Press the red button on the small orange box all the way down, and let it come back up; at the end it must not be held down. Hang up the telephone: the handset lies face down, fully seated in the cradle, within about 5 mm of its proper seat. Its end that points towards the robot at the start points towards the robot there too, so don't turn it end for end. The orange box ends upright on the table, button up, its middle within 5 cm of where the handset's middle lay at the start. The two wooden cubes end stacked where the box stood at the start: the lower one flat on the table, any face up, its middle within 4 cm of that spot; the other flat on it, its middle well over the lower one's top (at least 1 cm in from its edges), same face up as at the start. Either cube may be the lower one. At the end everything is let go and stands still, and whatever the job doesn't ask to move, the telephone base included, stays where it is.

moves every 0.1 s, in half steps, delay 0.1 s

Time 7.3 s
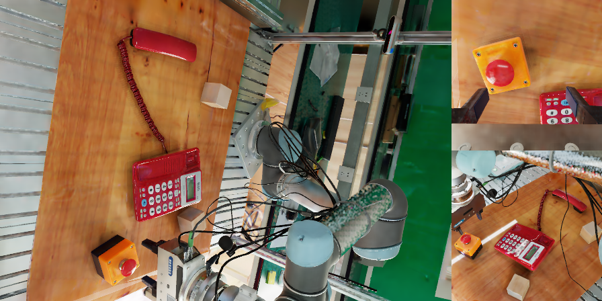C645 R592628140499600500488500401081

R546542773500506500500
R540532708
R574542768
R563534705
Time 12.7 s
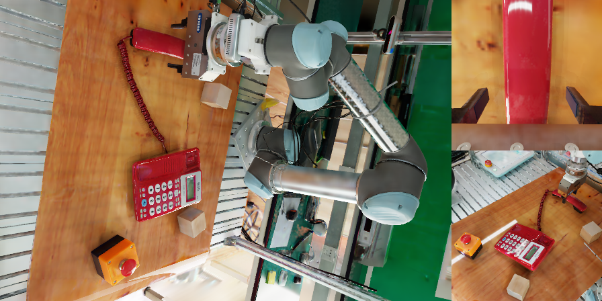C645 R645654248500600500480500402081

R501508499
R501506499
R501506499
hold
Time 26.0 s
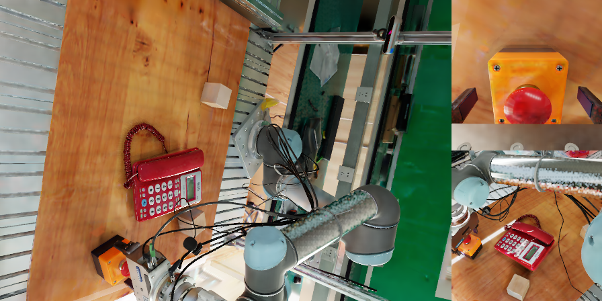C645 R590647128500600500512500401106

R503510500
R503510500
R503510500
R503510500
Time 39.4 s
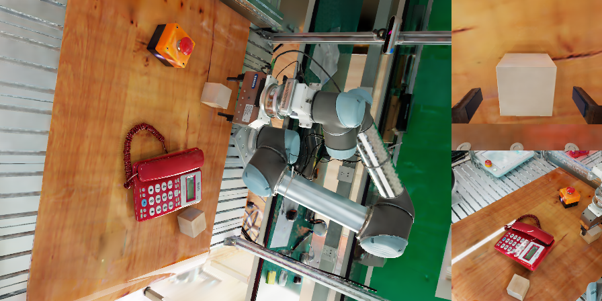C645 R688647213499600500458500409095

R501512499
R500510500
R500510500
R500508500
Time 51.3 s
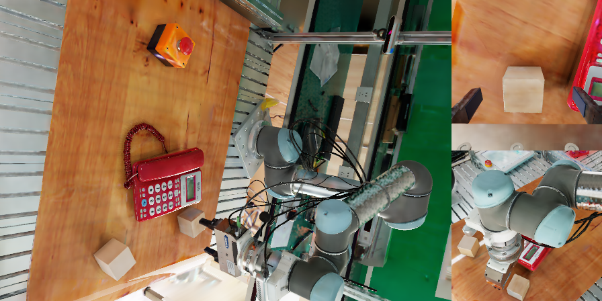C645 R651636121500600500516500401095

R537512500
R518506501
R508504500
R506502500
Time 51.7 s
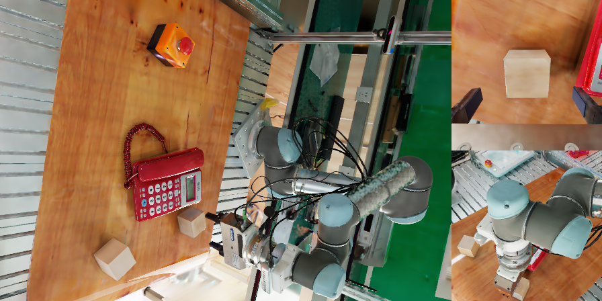C645 R657637121500600500514500401095

hold
hold
hold
hold
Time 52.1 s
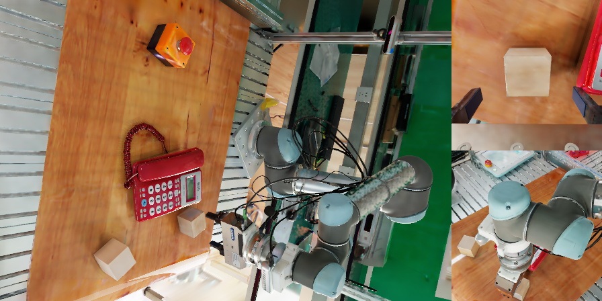C645 R658637121500600500513500401095

hold
R499512501
R499522501
R499530501
R500534500
R500534500
R500534500
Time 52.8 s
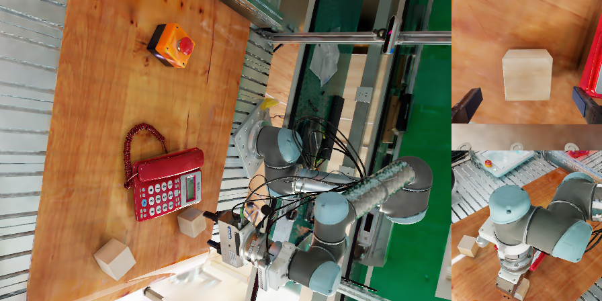C645 R658640121500600500513500401095

R500528500
R500526500
R500524500
R500522500
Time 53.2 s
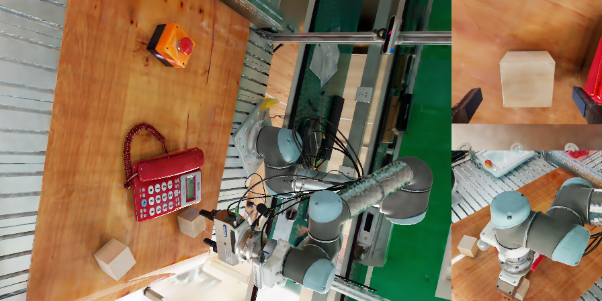C645 R658644121500600500513500401095

R500522500
R500520500
R500518500
R500516500
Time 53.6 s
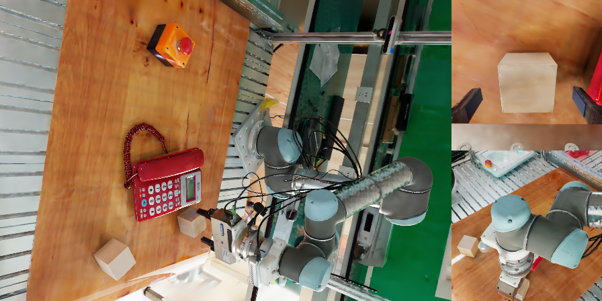C645 R658646121500600500513500401095

R500514500
R500514500
R500512500
R500512500
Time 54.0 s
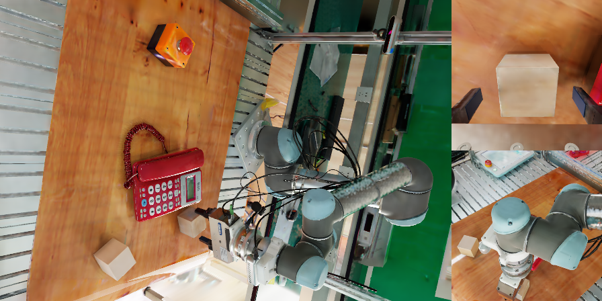C645 R658648121500600500513500401095

R500510500
R500510500
R500510500
R500510500
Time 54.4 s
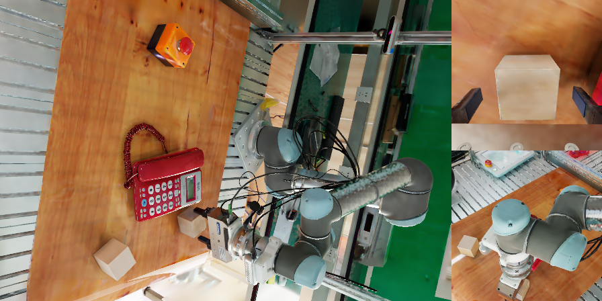C645 R658649121500600500513500401095

R500510500
R500510500
R500510500
R501510501
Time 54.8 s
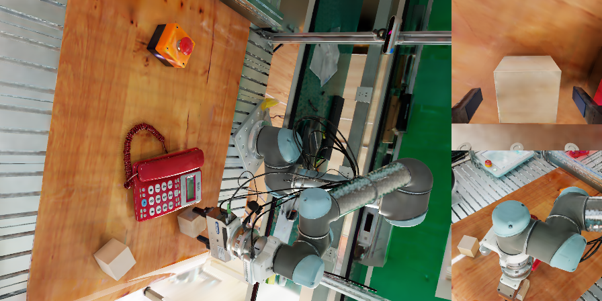C645 R658650121500600500513500401095

R501508501
R501506501
R500504500
hold
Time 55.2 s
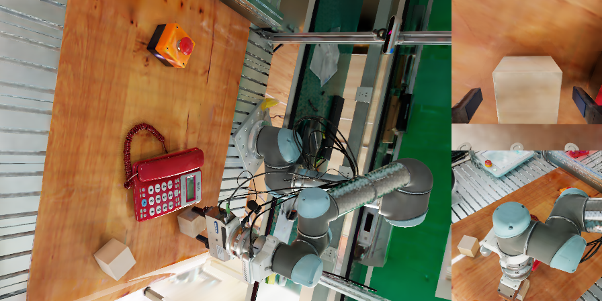C645 R658651121500600500513500401095

hold
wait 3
R500500500500500500460
R500500500500500500460
R500500500500500500460
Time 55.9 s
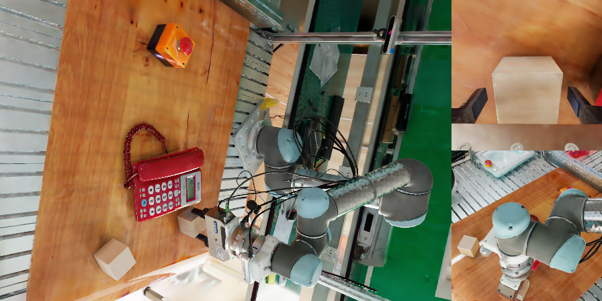C645 R658651121500600500514500401074

R500500500500500500460
R500500500500500500460
R500500500500500500460
R500500500500500500460
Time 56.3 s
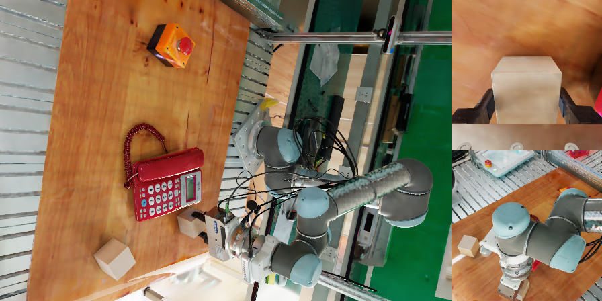C645 R658651121500600500514500401060

R500486500
R500472500
R490450501
R477430503
R469432503
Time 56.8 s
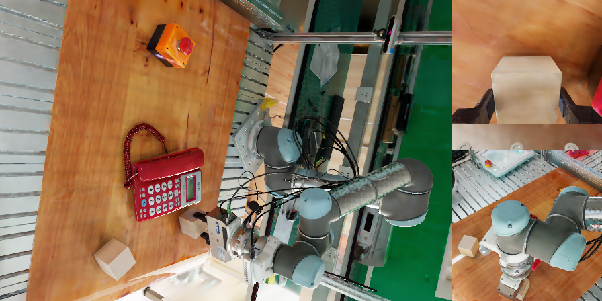C645 R657649121500600500514500401060

R466438503
R473456501
R482472501
R489484500
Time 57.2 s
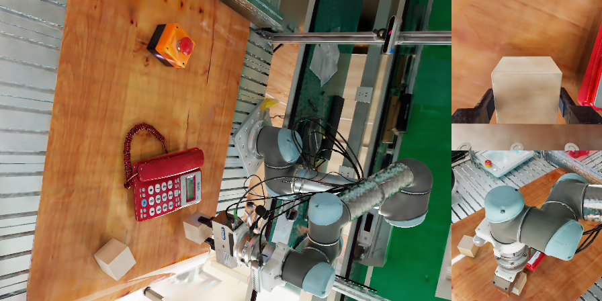C645 R654642121500600500514500401060

R494490500
R497494500
hold
hold
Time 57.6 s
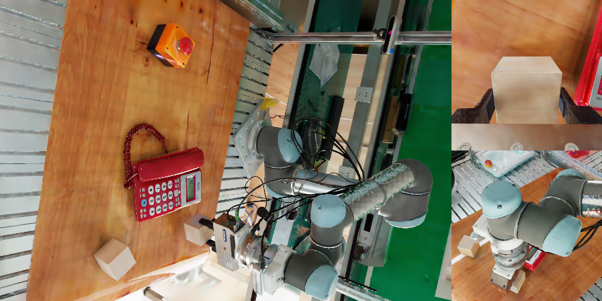C645 R653640121500600500514500401060

hold
hold
hold
hold
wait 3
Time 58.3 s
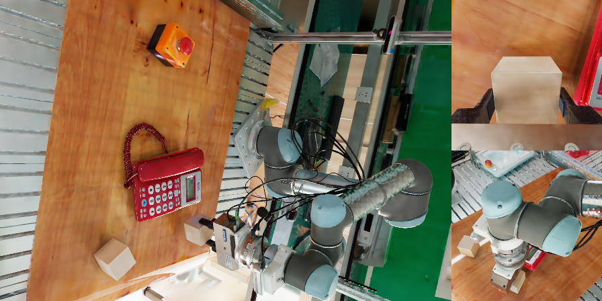C645 R653640121500600500514500401060

hold
R489496500
R460486500500496500490
R418474503500492500490
R370460505500488500490
R325452508500486500490
R288450514500484500490
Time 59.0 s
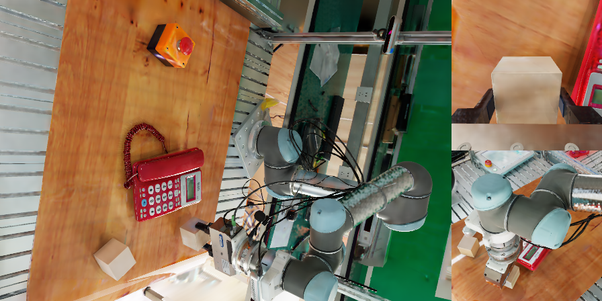C645 R645637122500600500516500401060

R265454519500482500490
R257464525500480500490
R264478529500480500490
R285490530500482500490
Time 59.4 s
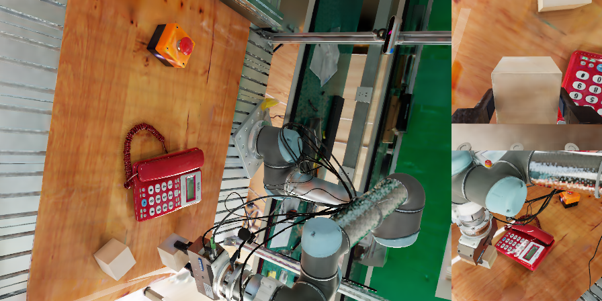C645 R618631123500600500523500403060

R320498529500484500490
R366504524501488499490
R412504517501492499490
R449504511
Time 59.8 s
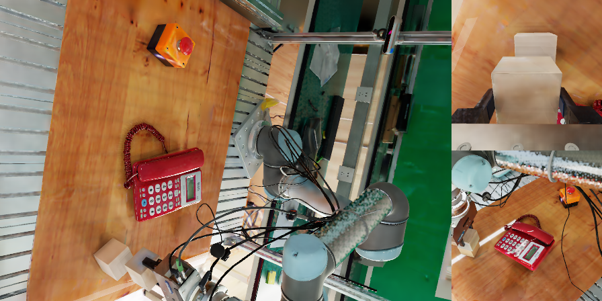C645 R595631127500600500530500405060

R473502507
R487502504
R494502503
hold
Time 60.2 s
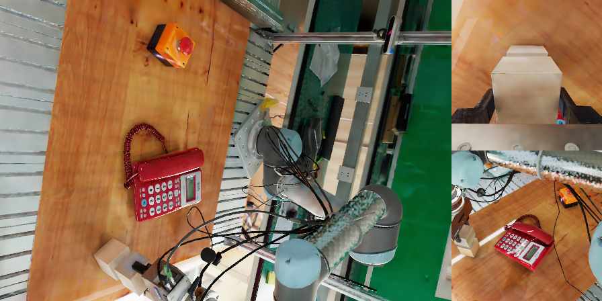C645 R590631128500600500531500405060

hold
R504500499
R504500499
R504500499
R504498499
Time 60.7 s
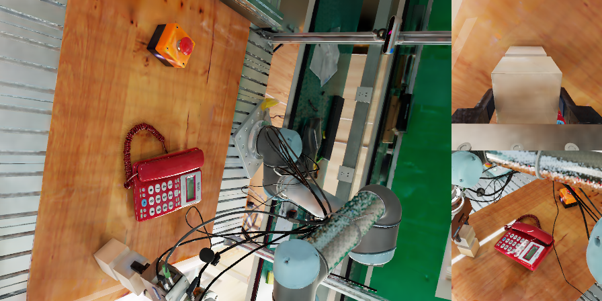C645 R590631128501600500532500405060

R501496499
hold
hold
hold
